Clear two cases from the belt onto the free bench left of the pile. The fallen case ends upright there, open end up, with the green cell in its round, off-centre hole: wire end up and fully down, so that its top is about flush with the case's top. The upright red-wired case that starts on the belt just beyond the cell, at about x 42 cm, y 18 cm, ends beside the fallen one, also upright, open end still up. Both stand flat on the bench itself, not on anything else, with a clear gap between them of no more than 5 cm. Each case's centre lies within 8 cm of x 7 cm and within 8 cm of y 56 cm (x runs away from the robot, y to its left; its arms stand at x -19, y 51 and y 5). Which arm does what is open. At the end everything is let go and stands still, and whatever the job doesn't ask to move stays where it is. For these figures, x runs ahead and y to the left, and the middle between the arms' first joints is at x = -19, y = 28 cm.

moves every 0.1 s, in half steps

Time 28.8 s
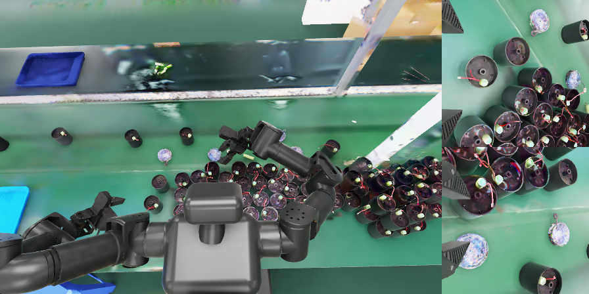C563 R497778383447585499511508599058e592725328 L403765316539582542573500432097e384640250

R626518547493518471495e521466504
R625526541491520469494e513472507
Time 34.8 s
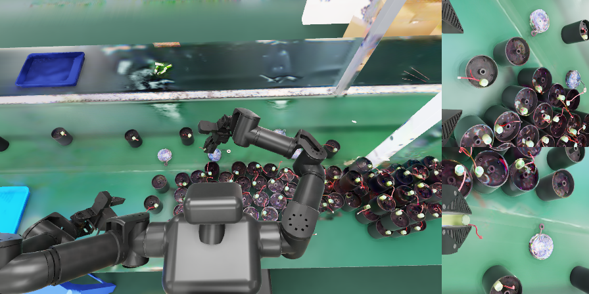C563 R475771386450587492484500599015e576713343 L403765316539582542573500432097e384640250

R378478435491498547490e481594470
R372480432489498549490
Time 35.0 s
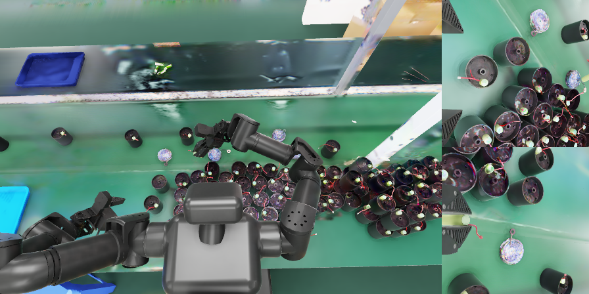C563 R462769380437577490483499599015e574722340 L403765316539582542573500432097e384640250

R376480431489498547490
R378480433489498545490
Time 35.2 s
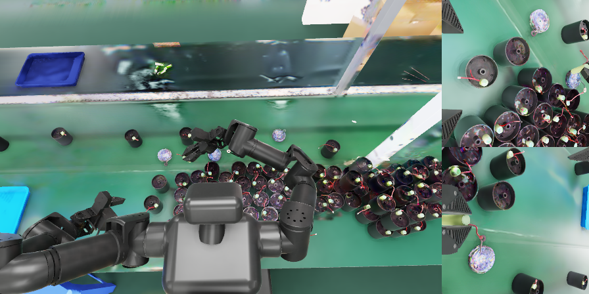C563 R450767373425565487483499598015e571730336 L403765316539582542573500432097e384640250

R380480433491496545490
R384484434491498543490e444582446
